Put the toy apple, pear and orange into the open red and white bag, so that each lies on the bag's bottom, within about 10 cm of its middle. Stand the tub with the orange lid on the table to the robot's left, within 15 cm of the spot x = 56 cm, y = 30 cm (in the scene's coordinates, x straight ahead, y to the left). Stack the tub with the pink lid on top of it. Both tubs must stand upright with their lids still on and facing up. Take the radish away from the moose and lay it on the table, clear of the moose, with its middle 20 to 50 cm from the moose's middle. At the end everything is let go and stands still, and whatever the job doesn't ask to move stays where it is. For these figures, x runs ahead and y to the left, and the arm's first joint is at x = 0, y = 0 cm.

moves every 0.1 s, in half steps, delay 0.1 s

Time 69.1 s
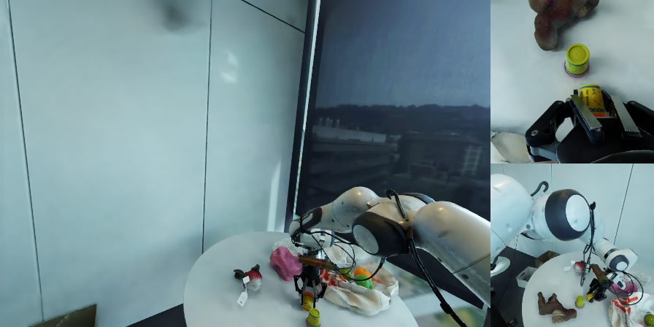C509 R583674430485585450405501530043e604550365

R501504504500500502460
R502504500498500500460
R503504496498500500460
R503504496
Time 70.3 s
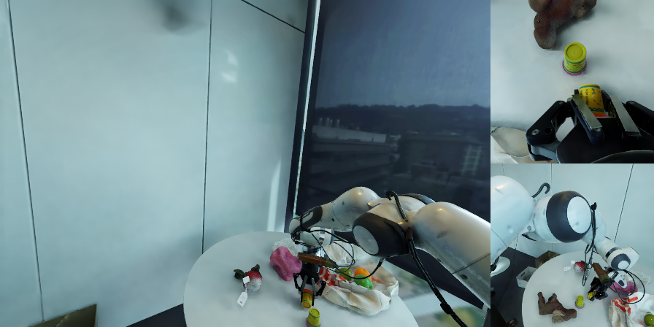C509 R583671432483585450405499530042e605550365

R507406487
R508440479
R509464473497502493490
R510472471497502493490
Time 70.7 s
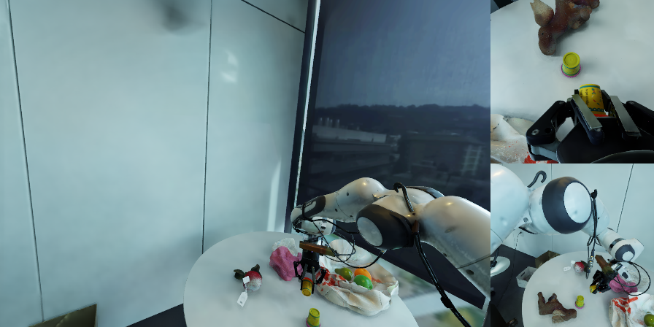C509 R582661434482585450404497529042e605544364

R507472475497502493490
R506474481
R505482487
R505492493
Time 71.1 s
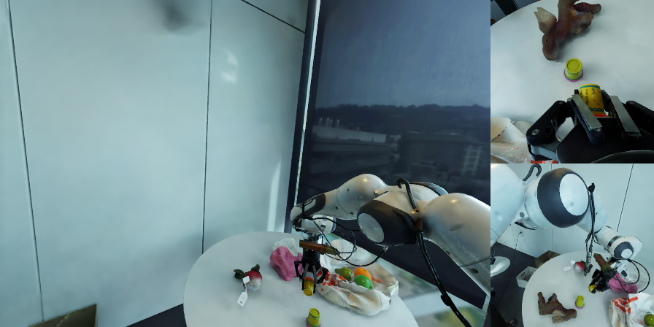C509 R583658431485585450404500530042e605541362

R505502497
R504508501
R501508504
R499506506
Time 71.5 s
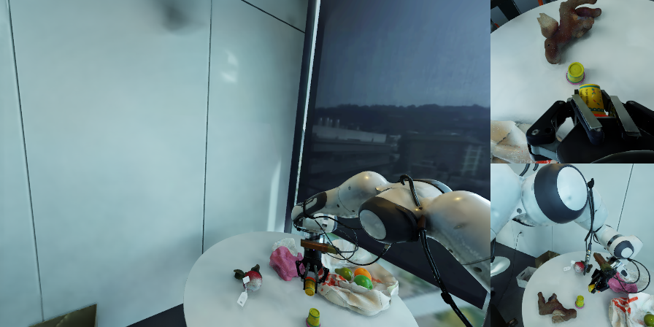C509 R584657430485585449405501530042e605539361

R496506507
R496506507
R496506507
R496506507
R496506507
R470510498515498499490
R444514487527496495490
R435512477530496494490
R422506454534498493490
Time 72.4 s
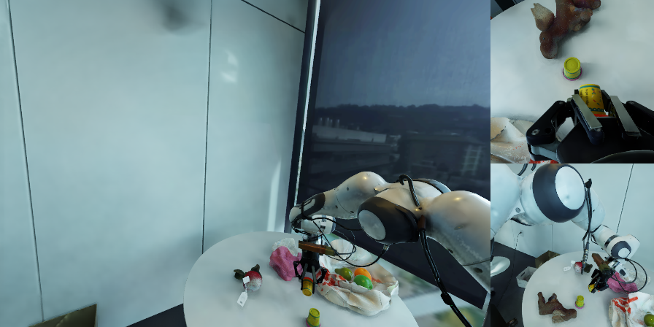C509 R580659432486588455404500529042e602538359

R419496445536500491490
R439490447532502492490
R442488443535502491490
R444490444538502491490
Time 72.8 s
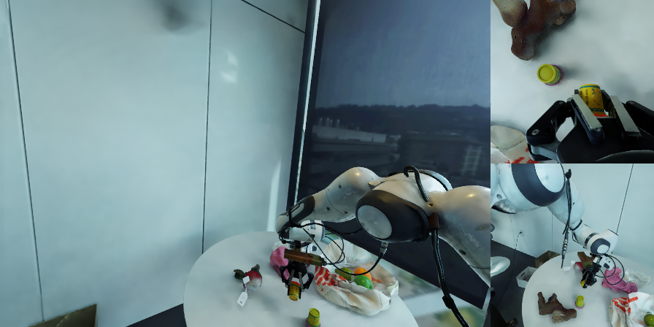C509 R567662429491595469404499526042e595533352

R457492451534502493490
R451492447536502491490
R449494447539502489490
R460492455535500491490
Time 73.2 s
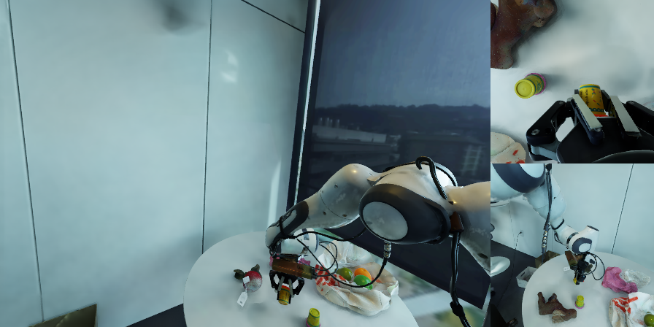C509 R555664423495599489403498526042e587527340

R453492452535500491490
R448494455537500489490
R458492463535500491490
R453494462536500491490
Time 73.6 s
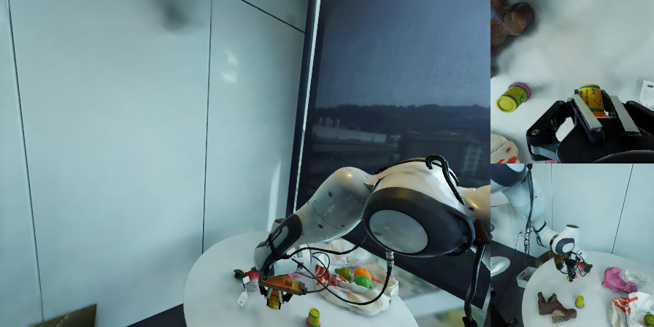C509 R544665417500600506403498524042e580525330

R448498465541500490490
R458500473537500489490
R452504474539500489490
R446508475541500488490
